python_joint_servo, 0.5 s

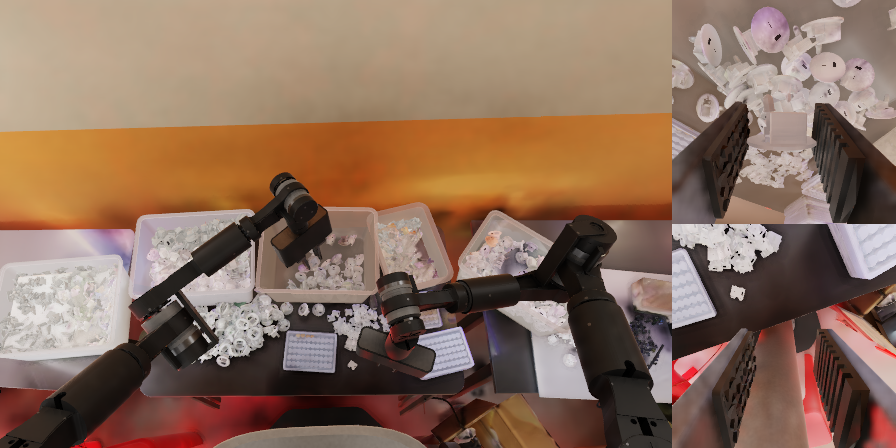R joints -25 80 12 -117 70 106 123, 254 -148 186, 0 1 -100, -38 -92 -1, 30. L joints -135 -108 144 -59 -41 96 -98, 529 10 113, -19 -17 -97, 64 -77 1, 32. Camera 65 -17 1242, 44 -3 -90, -5 -100 1
right.servo_j([-0.436, 1.391, 0.202, -2.041, 1.223, 1.857, 2.150])
right.gripper.move(0.030)
left.servo_j([-2.353, -1.882, 2.517, -1.025, -0.722, 1.684, -1.714])
left.gripper.move(0.032)

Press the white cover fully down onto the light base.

right.servo_j([-0.399, 1.392, 0.165, -2.034, 1.246, 1.815, 2.167])
left.servo_j([-2.325, -1.894, 2.553, -0.887, -0.711, 1.557, -1.654])
left.gripper.move(0.000)
